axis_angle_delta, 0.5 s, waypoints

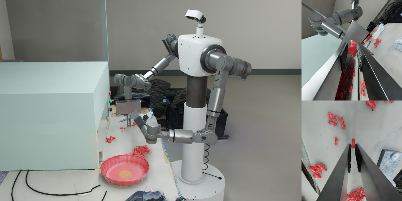R 473 -48 50, 0 0 -100, -99 17 0, 8. L 465 100 181, -6 -100 4, -54 0 -84, 18. Camera 953 1673 878, -33 -88 -34, -94 35 0

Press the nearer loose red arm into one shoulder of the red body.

right position: -1.6 1.8 3.7; rotation: 0.97 0.03 -0.23 13.1; gripper: 0.0
left position: 0.0 0.0 0.0; rotation: 0.29 -0.92 -0.27 0.1; gripper: 0.0
